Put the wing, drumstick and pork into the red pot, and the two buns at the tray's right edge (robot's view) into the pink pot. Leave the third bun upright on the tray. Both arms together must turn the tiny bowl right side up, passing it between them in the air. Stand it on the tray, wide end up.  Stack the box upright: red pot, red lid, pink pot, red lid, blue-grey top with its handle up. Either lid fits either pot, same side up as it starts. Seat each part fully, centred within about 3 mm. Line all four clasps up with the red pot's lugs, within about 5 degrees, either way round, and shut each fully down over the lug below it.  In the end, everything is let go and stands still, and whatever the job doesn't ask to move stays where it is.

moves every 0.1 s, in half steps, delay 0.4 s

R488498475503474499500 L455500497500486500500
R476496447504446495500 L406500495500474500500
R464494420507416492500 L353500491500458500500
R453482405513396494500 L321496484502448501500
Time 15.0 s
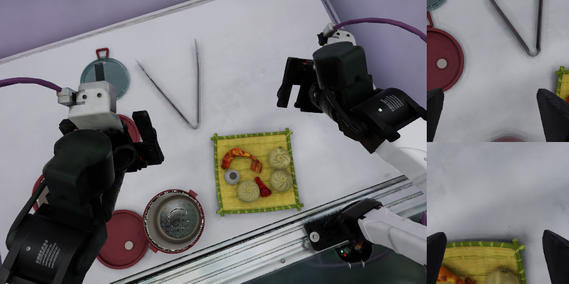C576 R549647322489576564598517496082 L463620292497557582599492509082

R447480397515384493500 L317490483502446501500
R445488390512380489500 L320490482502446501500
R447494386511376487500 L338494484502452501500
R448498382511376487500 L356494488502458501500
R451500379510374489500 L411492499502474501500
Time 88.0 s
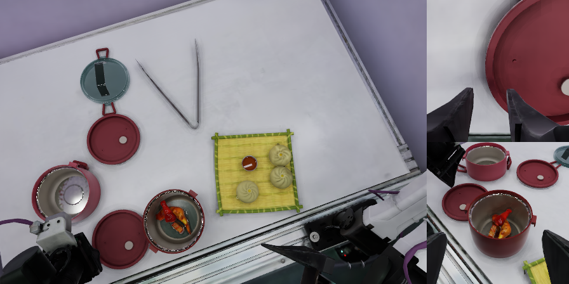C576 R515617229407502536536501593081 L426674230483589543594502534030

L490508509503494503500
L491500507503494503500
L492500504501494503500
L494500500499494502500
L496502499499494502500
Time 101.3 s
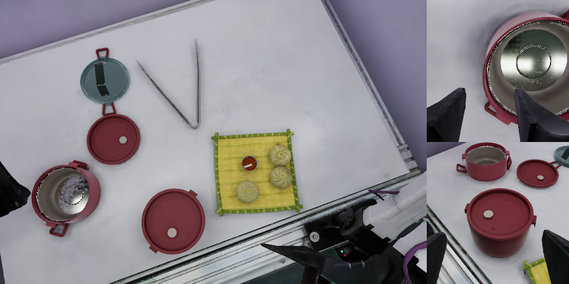C576 R515617229407502536536501593081 L390653263479588543592503539044

L506586502501506498500
L506586502499506496500
L506564502501506496500
L506542502501506496500
L508524501501506496500
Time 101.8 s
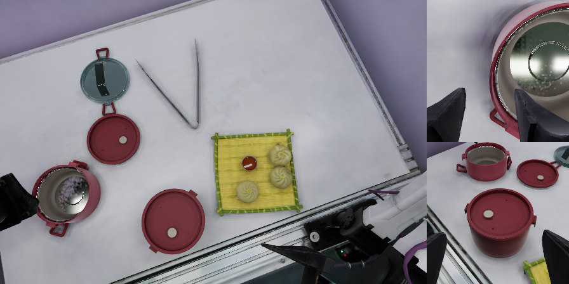C576 R515617229407502536536501593081 L390664260478587543592503539044

L510520497499506496500
L513524494498506495500
L515524493496506494500
L513524492496504494500
L511518493496504494500
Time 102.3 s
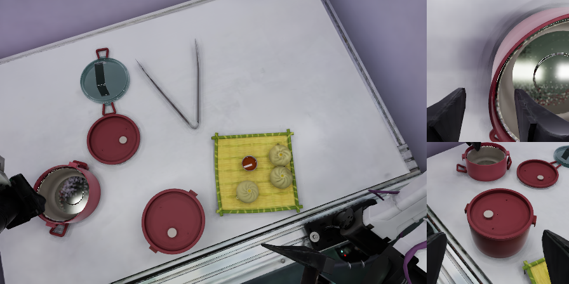C576 R515617229407502536536501593081 L389670261477587545592504539044

L508510496
L503502497
hold
hold
hold
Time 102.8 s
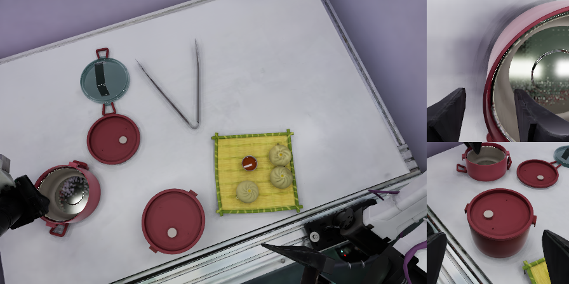C576 R515617229407502536536501593081 L390673261480588544593502537044

L501500496500498500460
L501500496500498500460
L501500498500498500469
L499498497500498500493
L499498497499498502493
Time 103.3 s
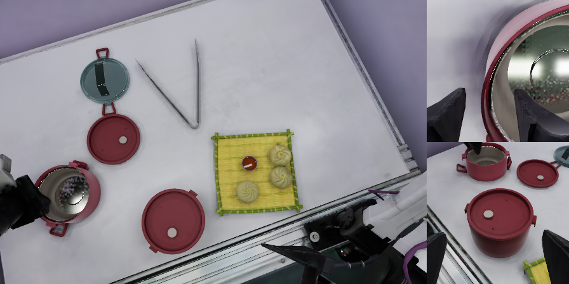C576 R515617229407502536536501593081 L390673261481588544593502536038

L499498497499498502493
hold
hold
hold
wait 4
L500468500
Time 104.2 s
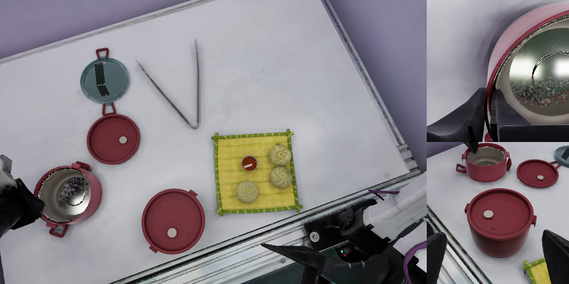C576 R515617229407502536536501593081 L391673260481588545593501536008

L502436501
L524400498500504500493
L543366504504508499493
L575342505508514501493
L606336499505518498493
L633346489503518492493
L644356481499518491493
L656378472498518489493
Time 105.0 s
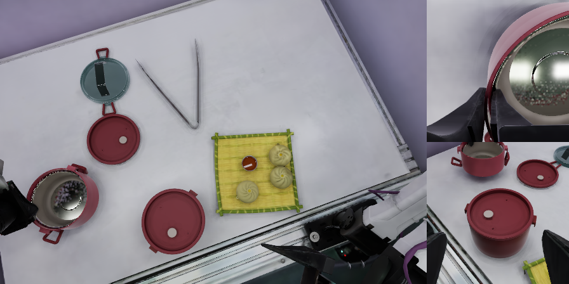C576 R515617229407502536536501593081 L393662258480588542593504536008

L662394466495516490493
L674428463495516490493
L676456462496514492493
L674496463496512492493
L667522469500508494493
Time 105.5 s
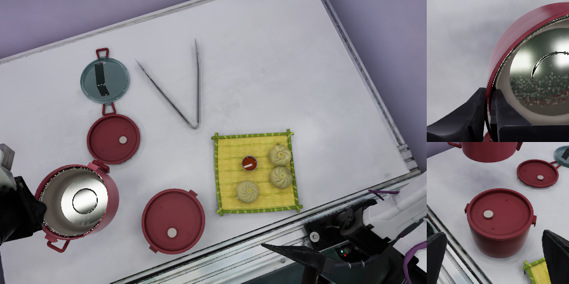C576 R515617229407502536536501593081 L418635258486586549598504519008

L622550483502498494493
L582570495502490494493
L537544515508484494493
L517508531515484493493
L515482537518488490493
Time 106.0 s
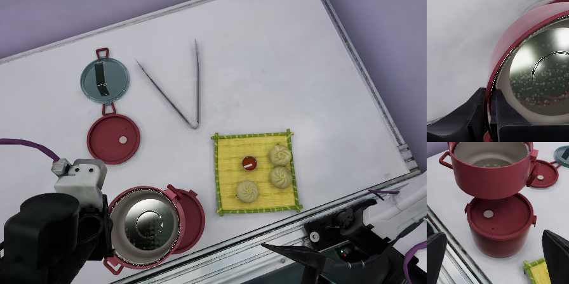C576 R515617229407502536536501593081 L455631250500589546600503495008

L516478533518492490493
L516480527513496492493
L515482524511498493493
L512484521510498495493
L509486516508498496493
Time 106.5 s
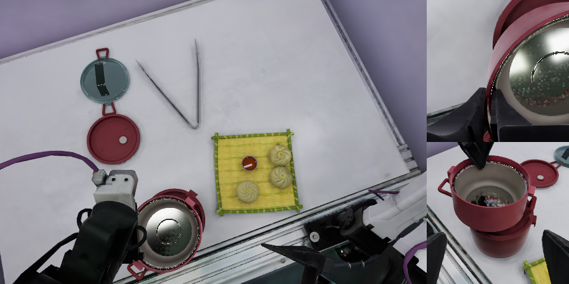C576 R515617229407502536536501593081 L461641247497590543600503499008

L508488513505500498493
L506490508
L504492506
hold
hold
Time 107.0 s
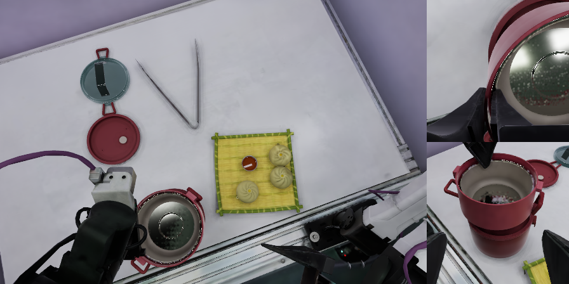C576 R515617229407502536536501593081 L462640250498588547600501501008

hold
hold
hold
hold
L497512497499496502493
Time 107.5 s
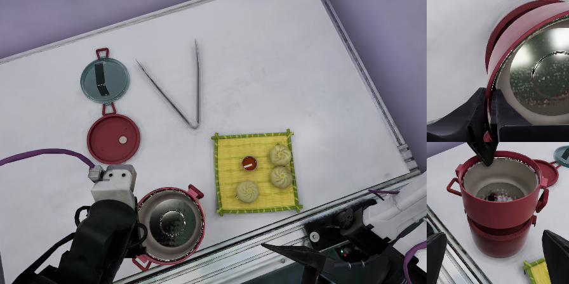C576 R515617229407502536536501593081 L462638251499588548600500501008

L494522498499492502493
L492534497499490504493
L489544496498486506493
L489540494496490505493
L491528495499492504493
L494518498
L494516498
L493518495
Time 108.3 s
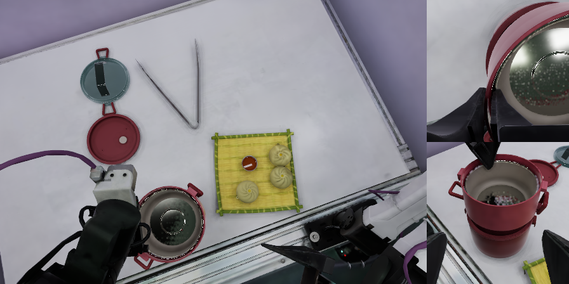C576 R515617229407502536536501593081 L462641251496588548600502504008

L494518494
L494516494
L495506496
hold
hold
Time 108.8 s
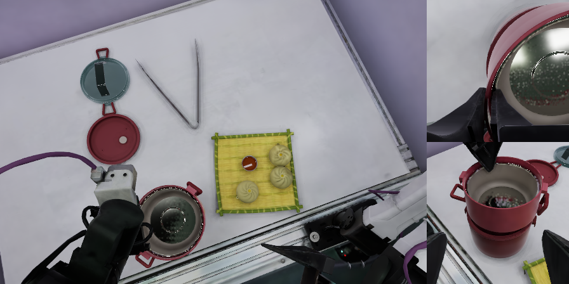C576 R515617229407502536536501593081 L462643251495587548600502506008

hold
hold
hold
hold
hold
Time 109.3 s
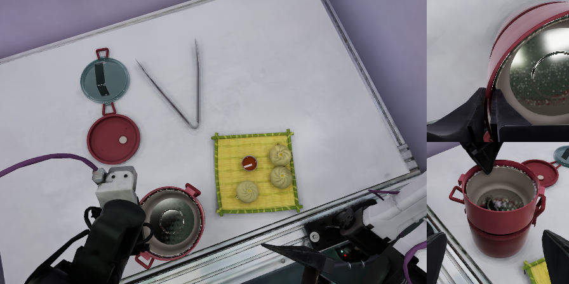C576 R515617229407502536536501593081 L461644251494588548600503507008

L500506500
L500512500500502500493
L500518500497504501493
L500516500
L502514501
L503514503
L504512501
L504506501
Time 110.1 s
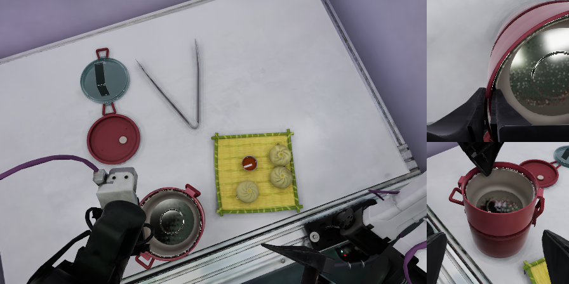C576 R515617229407502536536501593081 L461646250494588547600503507008

L504504501
hold
L502504501500504500523
L500502500500504500523
L501502498500504500521
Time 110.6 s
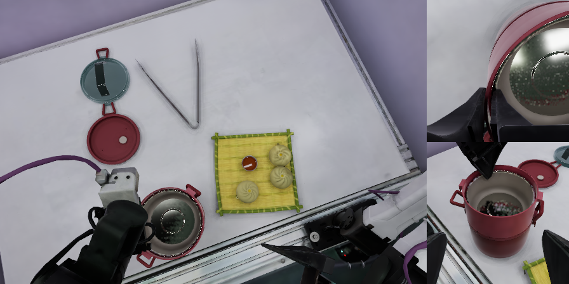C576 R515617229407502536536501593081 L461647250494588547600503507008

L498506493495504502500
L497510490492504504500
L497510490492504504500
L497510490493502502500
L497510490495500502500
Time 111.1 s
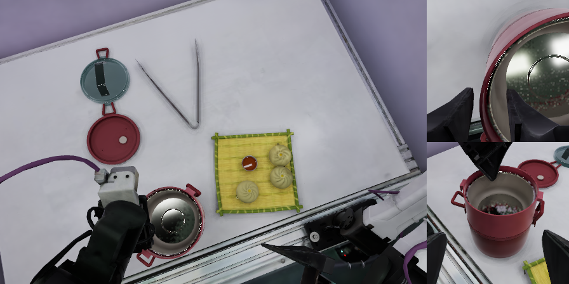C576 R515617229407502536536501593081 L462646252495586550600502507030

L496508492
L496506494
L498502495
hold
hold
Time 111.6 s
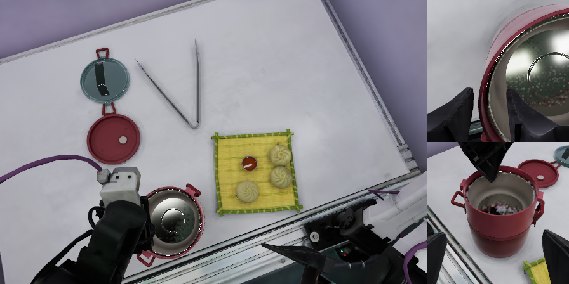C576 R515617229407502536536501593081 L462647251496587549600502505030

hold
hold
hold
R479498529508484490500 L499470502
R459494558513468481500 L497442501
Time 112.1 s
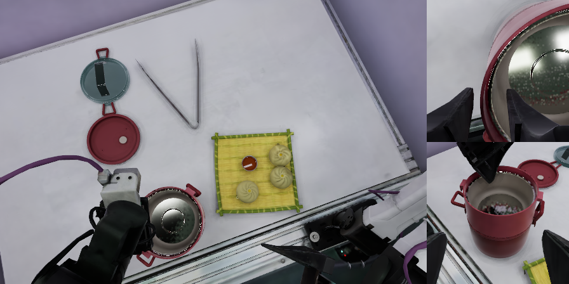C576 R515617229407502536536501593081 L462648250495588548600503505030

R431500595519448469491 L494410498501502498500
R419506599521424459491 L492388497502504494500
R407546578527404448487 L480376472500518487507
R398578568531386441494 L465372448496532482507
R394604579532382439491 L464400422507556475514
R396612597528380444495 L473426402519576469509
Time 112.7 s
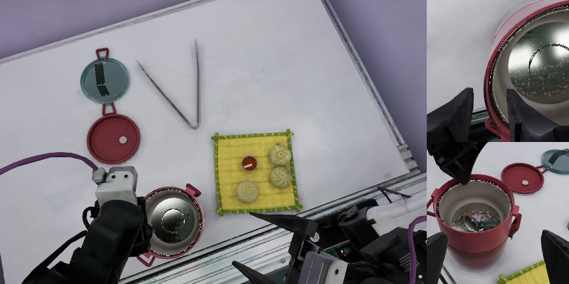C576 R510615245407505536536496593076 L461640251495587548600503505030

R413600580523388459494 L499482404541590474514
R432590557517398476500 L528520421558596480509
R459546513510418495500 L548572453565590489511
R483502469509442510500 L553590489574582494506
R491460454509460518500 L545584516568564498505
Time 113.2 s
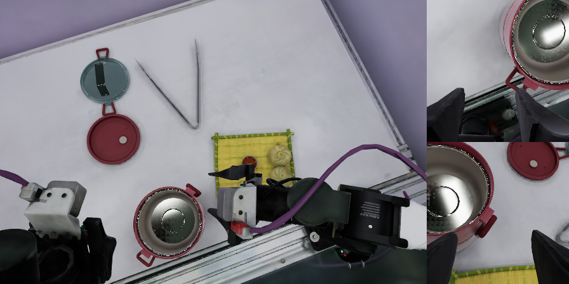C576 R495631263408538507499481598063 L451621242512583554599491493046

R488452475508476520500 L538564526563552503500
R491460482507484515500 L527516531550540503500
R493462485506488513500 L519488530537528502500
R493466489507490511500 L512470527527520501500
R496474492504494508500 L512472521522516499500
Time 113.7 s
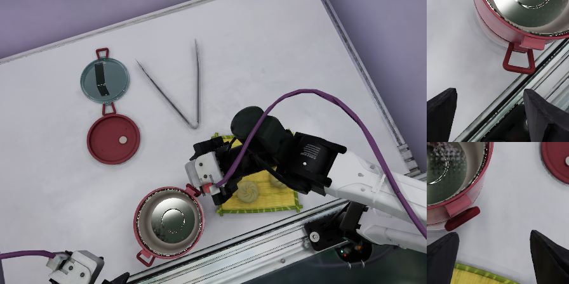C576 R490645270416549478465482592061 L455641229537567565590491457059

R499490496 L511476517518512498500
R501504498 L512478515516512497500
R502508501 L509482512511508498500
R502508501 L506488508509506499500
R501508503 L502492505
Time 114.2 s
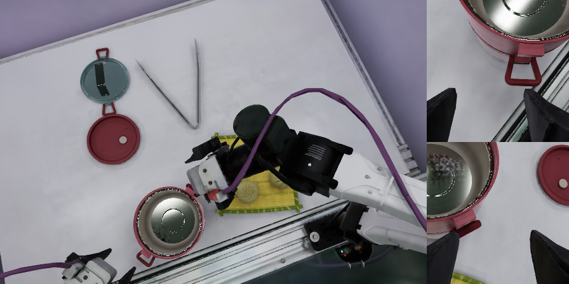C576 R488639268414544473460476589061 L457643231543559568585499447060

R501508503 L501496503
R501508503
R501508503
R501508503
R501506503
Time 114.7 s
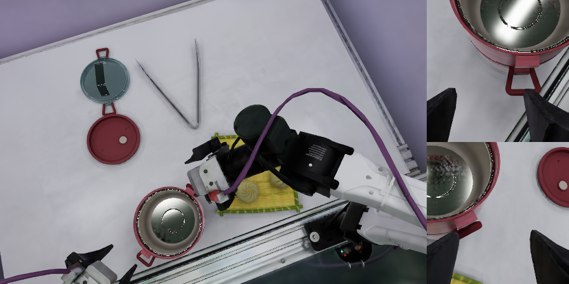C576 R488639267414544473460476589061 L458641233547554570582502443060

R501506503
R498520493 L506518500496496499500
R495534485498504499500 L510534501
R491546484 L508548503498494499500
R489550488 L497552503497490501500
R489530502 L487534508499486502500
R489514507501506503500 L487518508501488503500
R491506507 L489508507501490503500
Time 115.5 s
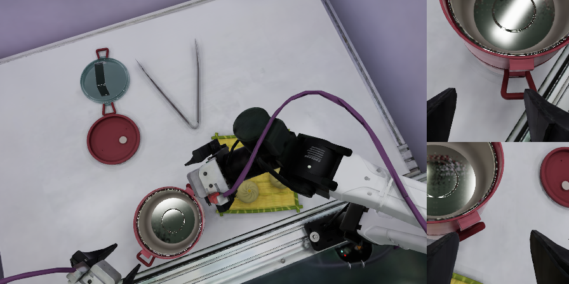C576 R489641266415544472459477588061 L460643232550553568580501440060

R494506504 L490506505501492503500
R497508503 L490508503501494503500
R497508503 L490508503501494503500
R497508501 L493506502
R499508502 L495504502
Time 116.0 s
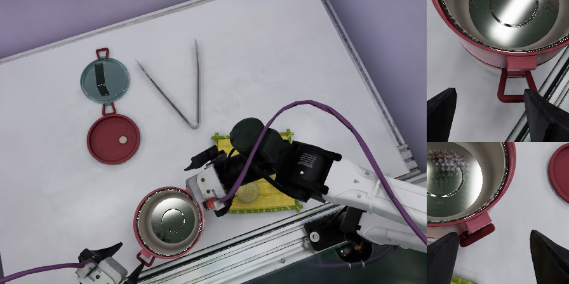C576 R488645265415544473460477589061 L460647233548553569582500443060

R500506500 L497502503
hold
hold
hold
hold
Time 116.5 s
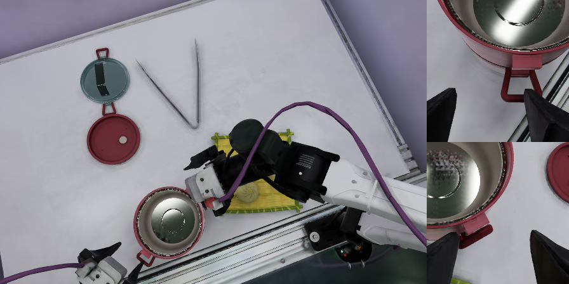C576 R487646265414544474461477589061 L460648233546554571583502444060

hold
R497506501
R494512500500496500500
R494512500
R496508501
R502502505
R509498512
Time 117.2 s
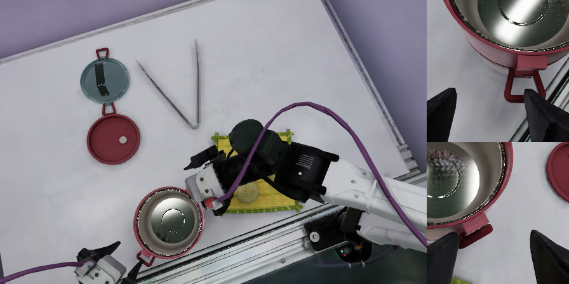C576 R487646265414544474462477589061 L459649234545554571584502445060

R513504517
R515508518
R514514520
R513516517503496503500
R510520514503494503500
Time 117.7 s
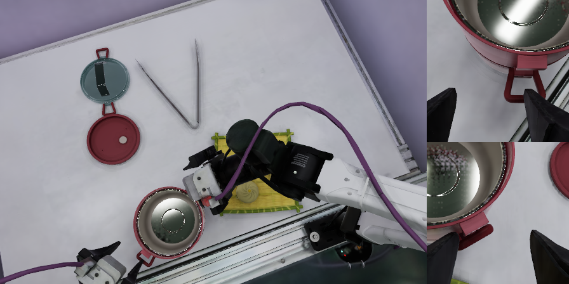C576 R487648265415545474461479590061 L459649234545554571584502445060

R511520512503494503500
R507520511503494503500 L499510497
R506520508503494503500 L498520495
R504520508504494506500 L496528492
R504520508504494506500 L497530490
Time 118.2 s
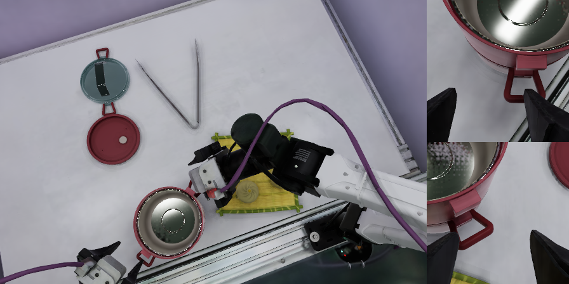C576 R489652268415545474462479590061 L459649234546554571584502445060

R504520508504496506500 L500530489
R502518511502496505500 L505534487498508499500
R491512520504496506500 L507534486498508499500
R481506529504496506500 L507536486498508499500
R483500524504494506500 L507524487499508497500
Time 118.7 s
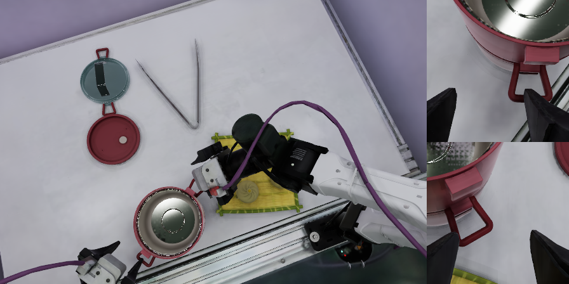C576 R490657269415546474461479590061 L458653233543554572585502448060

R485486518504494508500 L508514490499506497500
R486474510505494510500 L510504491499508497500
R487470508505494510500 L512504489497508497500
R487470508505494510500 L512504489497506497500
R488470509505494510500 L512504489497506497500
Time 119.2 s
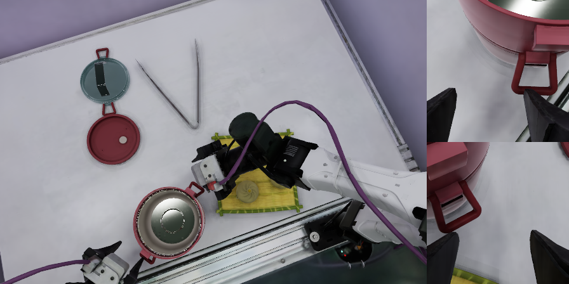C576 R490663272416547474461481590061 L457658233543554573585503447060

R489474507504494508500 L510502491497506497500
R496484505502496505500 L506502494
R499494502 L504502495
R503502499
R504504499
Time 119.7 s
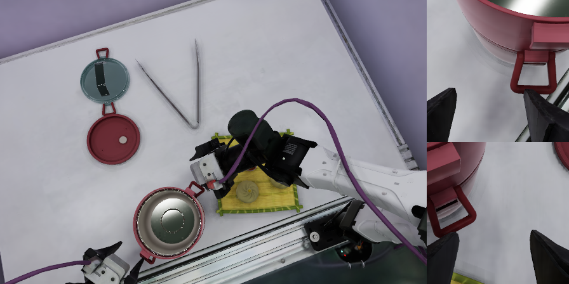C576 R488661273415545473460479589061 L457659232544554572584503446060

R504504499
R504504499
R503504499
R503504499
R503504499
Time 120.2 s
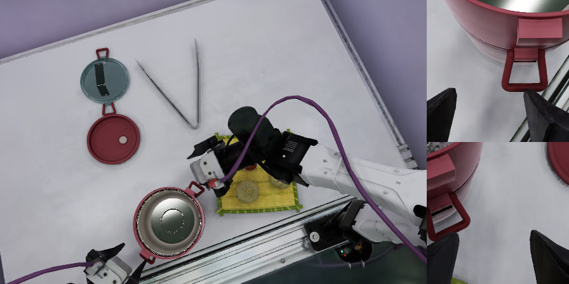C576 R488659273414543472459477588061 L458659231546554570583502444060

hold
L499504504
L498508506500502500500
R496510499500498500500 L502516511
R491518495 L505520515
R487524489 L509520522
R483530483 L505516527506496502500
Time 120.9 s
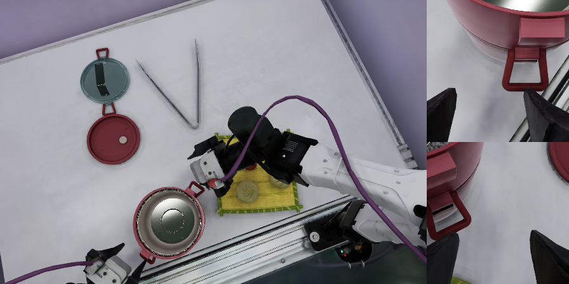C576 R488659273415544472459477588061 L458659231546554570583501444060

R482530479 L499510534507490505500
R480532472 L495508539509486503500
R486528474 L491498537511486504500
R490522480 L487490536513486505500
R496518486 L486482533514486503500
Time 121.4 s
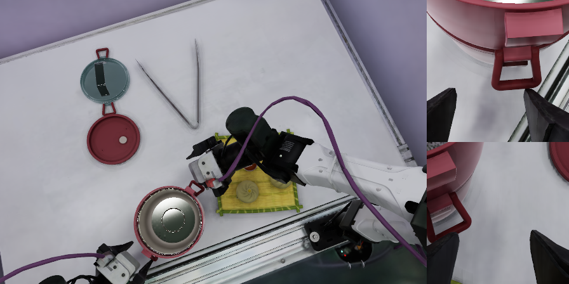C576 R487661273415544472459477588061 L462665231552556565579497439060

R498514493 L486482529514488503500
R498514493 L488482528514490503500
R500514494 L489482526514492503500
R500514494 L492484523514494503500
R501510492 L493484521514496503500
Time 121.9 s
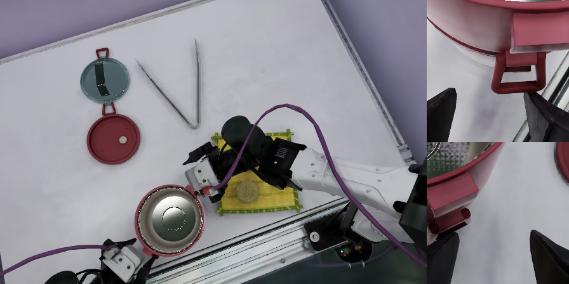C576 R485663270415543471458476587060 L462667233550557565580497441060

R501510492 L496484518512498502500
R501508492 L497486514508500501500
R503508492 L500492506
R503506492 L501496503
R503506492 L504496501
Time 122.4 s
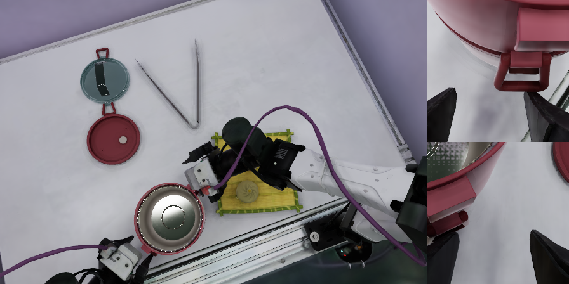C576 R484664271414543473460475588060 L461666235547556568583500444060

R503506492 L502496501
R503506492 L501496503
R503506492 L501496503
R502506494 L504496501
R504506495 L502496501
R504504495 L502494501
R504504495 L502494501
R504504495 L502494501
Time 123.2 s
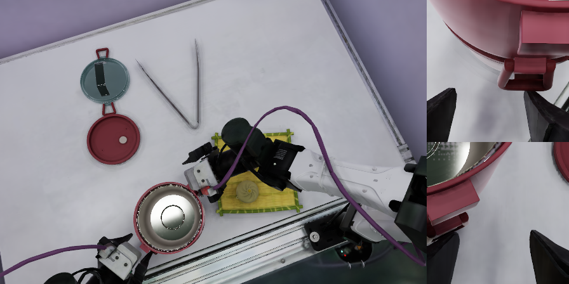C576 R484664271414543473460475588060 L461666236546555570583501444060

R504504495 L502494501
R504504495 L502496501
R504504495 L502496501
R502504494 L502496501
L502496501
R494486504502498505500
R488472511505498510500
R486470510505498510500
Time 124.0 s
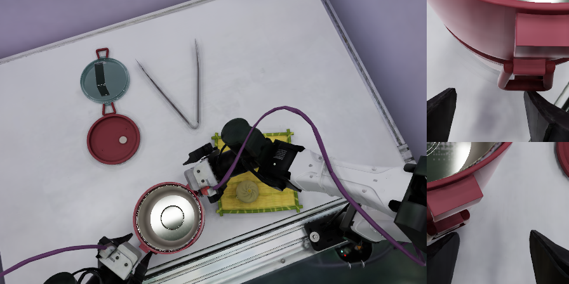C576 R485666270415545473460477589060 L461666236547555569583501444060

R486470510505498510500
R492478512505498510500 L499496496
R497486514505498510500 L497496490
R502486518505498510500 L494494487
R507490523505500510500 L493496483
R508486530506500508500 L496498475
R509484535506502506500 L499502468494504500500
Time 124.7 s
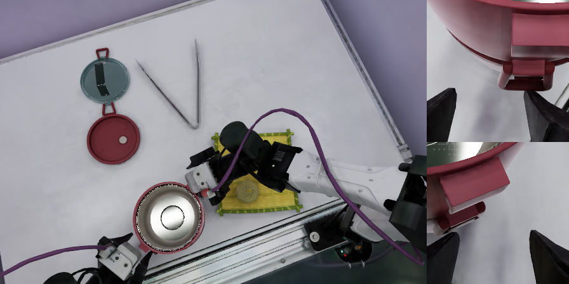C576 R486669269417547471458481589060 L461665236547554570583501444060

R506478532507504505500 L497510459487504500500
R505472535508506503500 L499522449481504500500
R501472532509506503500 L503532450477504498500
R500474532509508503500 L512540453474506495500
R502482530510508501500 L518544455472508495500
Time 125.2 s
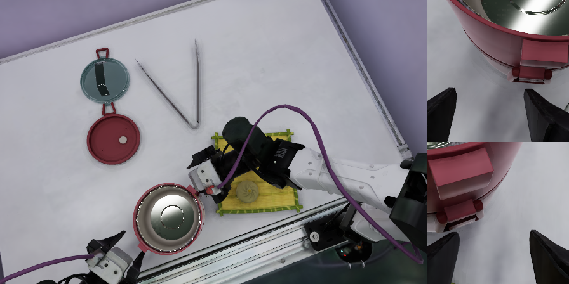C576 R487667269417544467455481587060 L458659238545548575583507445060

R502488530510508501500 L516544459473504493500
R502488530510510501500 L516542461473502493500
R501488532510510501500 L513540462473502493500
R500488530510510501500 L512538466475500493500
R498492523508508501500 L508534471477498494500
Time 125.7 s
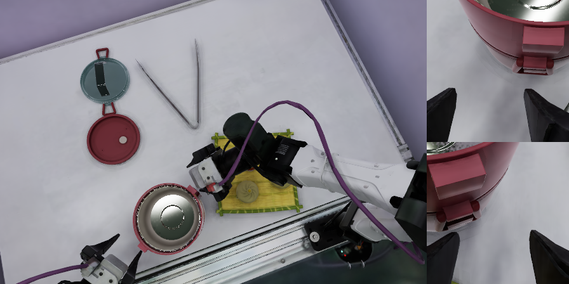C576 R487665269417543465454481587060 L456657236545547576583510445060

R499500515506506500500 L507528475482498496500
R501504509 L503524480486498497500
R501506504 L501518485490498499500
R501504503 L501514492494498500500
L499510497
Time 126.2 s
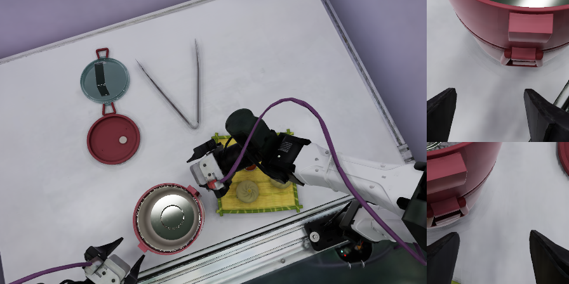C576 R487663272415543469457478587060 L457659234547551573582506443060

L497506501
hold
L499496504
L499496502
L499496504
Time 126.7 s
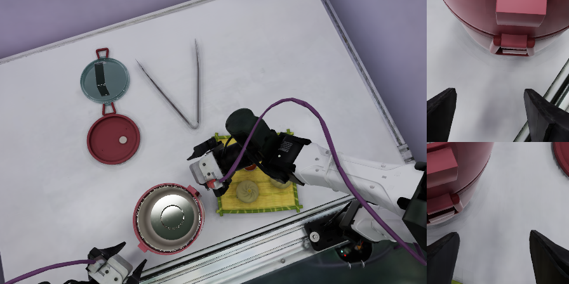C576 R487663273415544471458477588060 L458662231547554570582502443060

L499496504
L501496503
L501496503
L501496503
hold
R501504496
R501504496
R522496510493514495500 L471490511
R543490521489530490500 L444482521
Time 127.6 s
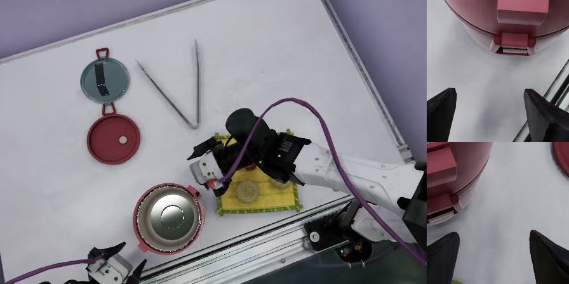C576 R487663273415544471458476588060 L458662231547554570583501444060

R569488528478558484505 L422476543487492500500
R584486532474582478505 L421468562485496501500
R593496530465598473507 L423472600478488509490
R598510534460608469500 L397484631469466517490
R603522538456614468506 L386500657459444520486
